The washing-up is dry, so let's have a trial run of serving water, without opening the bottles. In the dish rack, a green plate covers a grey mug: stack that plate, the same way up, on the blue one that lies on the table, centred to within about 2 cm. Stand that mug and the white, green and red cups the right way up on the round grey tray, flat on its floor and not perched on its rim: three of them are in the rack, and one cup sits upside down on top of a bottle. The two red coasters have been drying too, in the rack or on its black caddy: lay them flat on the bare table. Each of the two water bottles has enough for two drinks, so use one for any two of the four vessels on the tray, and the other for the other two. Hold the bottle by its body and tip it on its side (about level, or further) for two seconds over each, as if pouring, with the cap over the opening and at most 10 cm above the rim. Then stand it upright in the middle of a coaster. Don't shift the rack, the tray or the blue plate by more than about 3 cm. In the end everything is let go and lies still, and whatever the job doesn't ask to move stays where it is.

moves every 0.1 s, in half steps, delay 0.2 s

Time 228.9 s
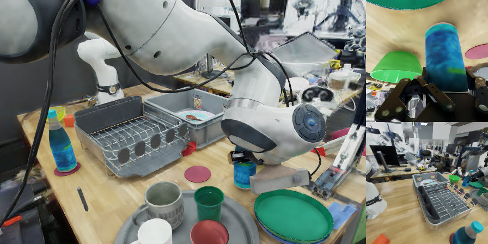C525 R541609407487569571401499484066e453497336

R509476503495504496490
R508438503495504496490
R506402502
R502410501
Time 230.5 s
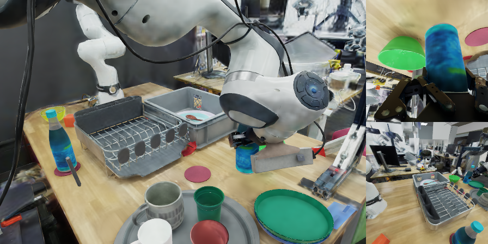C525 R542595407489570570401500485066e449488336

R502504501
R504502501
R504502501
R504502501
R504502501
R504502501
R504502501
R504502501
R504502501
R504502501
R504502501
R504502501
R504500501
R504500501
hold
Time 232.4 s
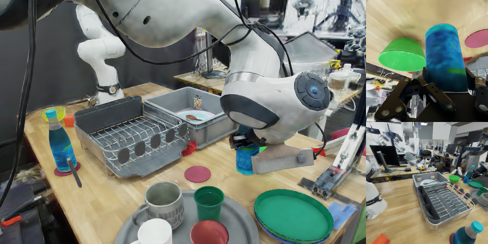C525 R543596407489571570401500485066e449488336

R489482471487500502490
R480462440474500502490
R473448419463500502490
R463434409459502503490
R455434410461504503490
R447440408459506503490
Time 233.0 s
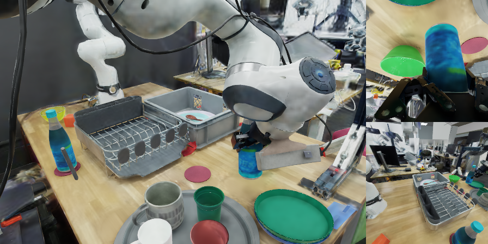C525 R543594400488578561401498484066e448485336

R442450404455506502490
R446462422463506502490
R444466422460508501490
R444470415455510502490
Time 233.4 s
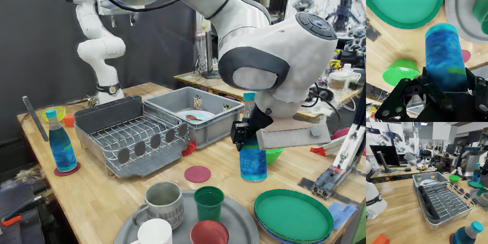C525 R540586387489589544401494486066e441475338

R452476435466508501490
R451476433465508498490
R448478423458508498490
R445484407452510498490
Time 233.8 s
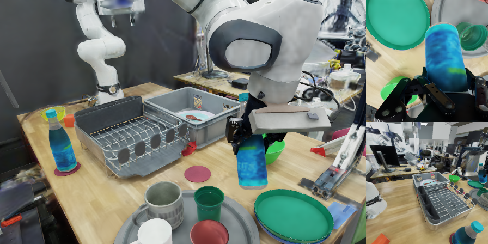C525 R536583377489596524401491491066e436469341

R442486404450510498490
R448488429465508497490
R446494431467508497490
R446500424465508497490
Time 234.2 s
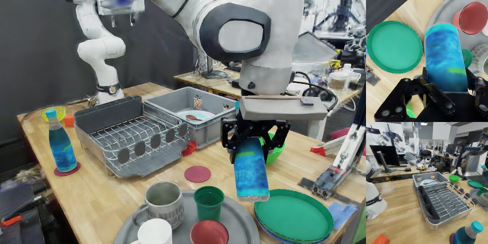C525 R532582364490600500401490497066e431465344

R451500433470506496490
R447506431468506495490
R447510427466504495490
R449510432470504496490
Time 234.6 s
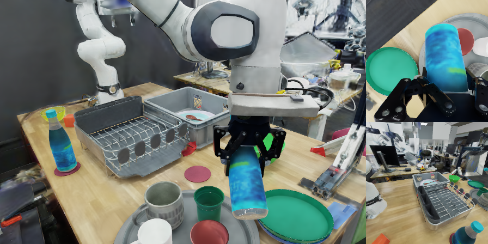C525 R527583353490598482400491502066e428463346

R447514431470504496490
R447518427468504495490
R449518432470502496490
R448522429468502495490
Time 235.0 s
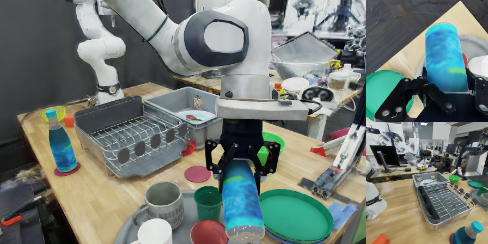C525 R522585342491593463400492506066e426462348

R447526427468502495490
R452526431470502496490
R449530427467504497490
R450530430467504497490
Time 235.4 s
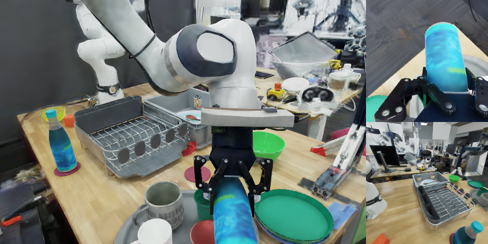C525 R516587330491584447401495509066e425463351

R451530433468502500490
R461522453478502501490
R463518460483502500490e501506509
R466512465483502500490
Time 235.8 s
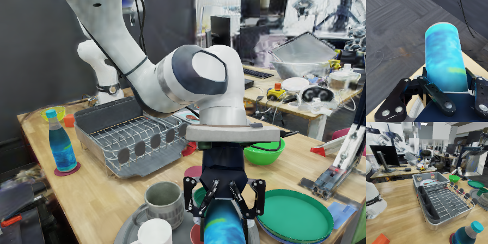C525 R511591318491573432401499512066e426465355

R464510464485502501490
R464510469487502502490
R467510474489502502490
R467510478490502503490
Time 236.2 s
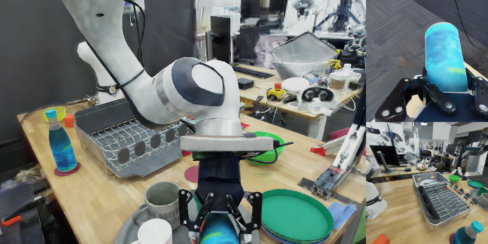C525 R509593314491567427401500513066e427467356

R469508481490502503490
R469508481491500501490
R469508481491500501490
R470508483493500502490
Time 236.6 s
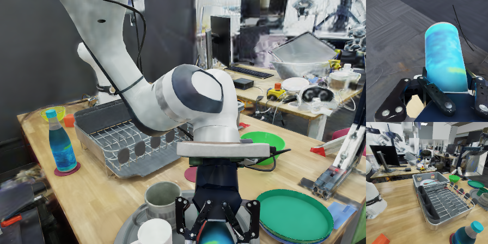C525 R508593311490563423401501514066e427468358

R472506488
R475506493
R476504496
R478502497
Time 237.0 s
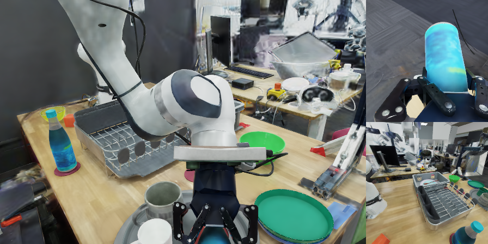C525 R507594309490560421401502513066e428469359

R480502497
R485500499
R491498501
R496498501
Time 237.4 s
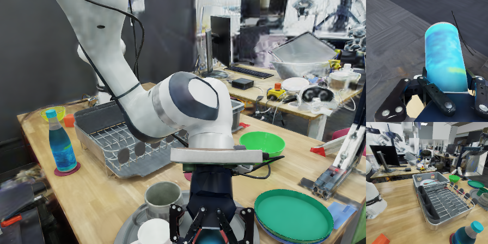C525 R505595308489560420401501514066e427469359

R499496502
R499496502
hold
hold
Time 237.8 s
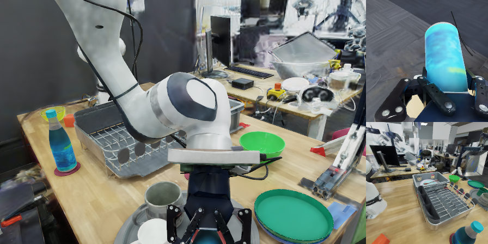C525 R504595308489560420401500514066e427469359

hold
hold
R502504501
R502504501
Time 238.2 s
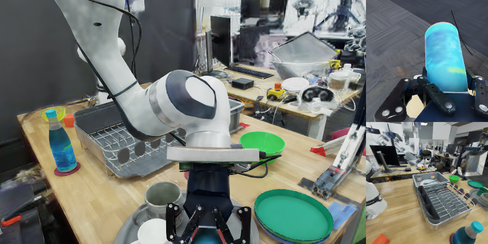C525 R504594308489560421401501514066e426468359

R502504501
R502504501
R502504501
R502504501
R504504501
R502504501
R502504501
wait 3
R508500513511496499490
R514498528521492501490
R519494544534488501490
R518486557544486502490
R520484572539484503490
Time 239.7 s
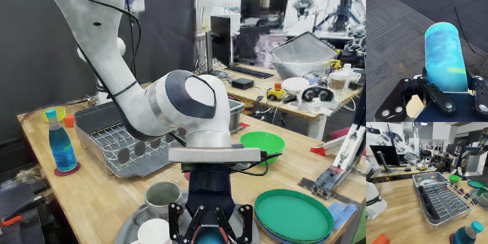C525 R506595311493564423401501511066e426467358

R521486581531482502490
R516492582522482503490
R513502574505484504490
R511506561490486503490
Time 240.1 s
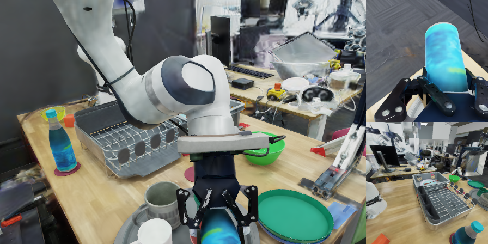C525 R511593320500574433400502501066e424463354

R515506549482488502490
R516504535480492502490
R517504525477496499490
R519500517477498499490
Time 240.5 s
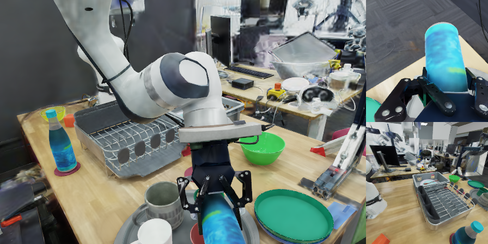C525 R512595330506574433400501492066e423464357

R518498515477498499490
R518496515477498499490
R516496516477498499490
R516496516477498499490
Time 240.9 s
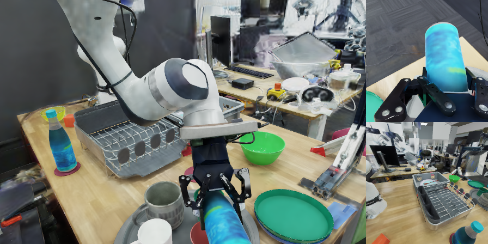C525 R514596333508569428401500489066e424467361

R514496515480500497490
R511494510485502499490
R509492503488502498490
R506490500490502499490
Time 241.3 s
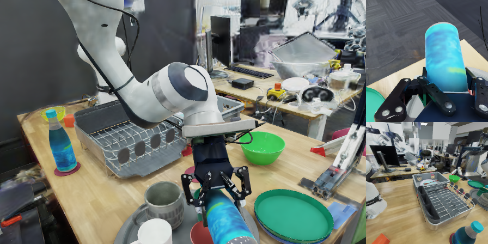C525 R515597335510564424401500486066e424471365

R505490498492504499490
R503488499492504499490
R502492501494502500490
R501496503
